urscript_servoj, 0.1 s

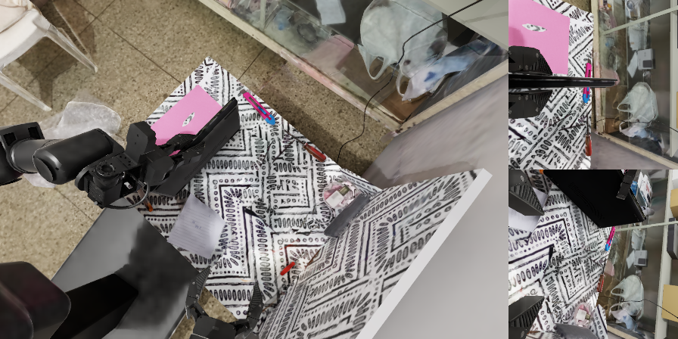R joints 69 -10 -47 -158 -33 35 27, 260 -342 214, 76 22 -61, 28 -96 -1, 108. L joints -33 13 -53 -113 83 42 85, 464 -78 204, 71 -11 -69, -15 -99 1, 22. Camera 388 -315 861, 15 11 -98, 55 -83 0
servoj([1.2005, -0.1728, -0.8185, -2.7543, -0.5793, 0.6194, 0.4736]) # right
rq_move(0) # right
servoj([-0.5754, 0.2324, -0.9200, -1.9722, 1.4488, 0.7293, 1.4872]) # left
rq_move(203) # left

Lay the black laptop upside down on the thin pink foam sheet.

servoj([-0.5711, 0.2279, -0.9229, -1.9575, 1.4512, 0.7264, 1.4922]) # left
rq_move(173) # left
